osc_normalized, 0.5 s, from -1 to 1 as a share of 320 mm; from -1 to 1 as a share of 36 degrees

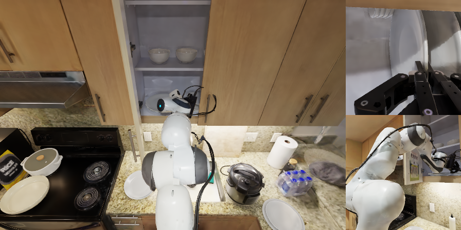R 850 13 703, 78 -50 -37, -32 18 -93, 6. Camera -124 4 1273, 81 13 -57, 16 -99 0

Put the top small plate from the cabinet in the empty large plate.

[-0.135, 0.162, 0.031, -0.078, -0.105, 0.368, 1.00]
